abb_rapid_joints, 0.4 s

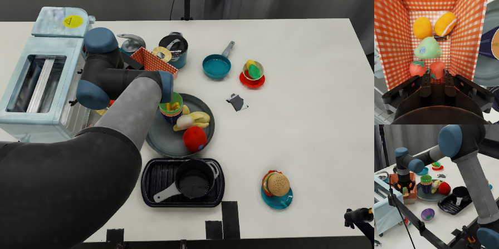R joints -183 -55 92 -127 -90 35, 663 95 65, 0 0 -100, -62 -79 0, 31. Camera 197 -115 811, 46 0 -89, 0 -100 0
MoveAbsJ [-183.4,-55.1,92.1,-127.1,-89.9,34.7], vmax, fine, tool0;
g_MoveTo 31.3;

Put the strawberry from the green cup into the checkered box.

MoveAbsJ [-183.3,-55.0,92.2,-127.2,-89.9,34.8], vmax, fine, tool0;
g_MoveTo 31.4;
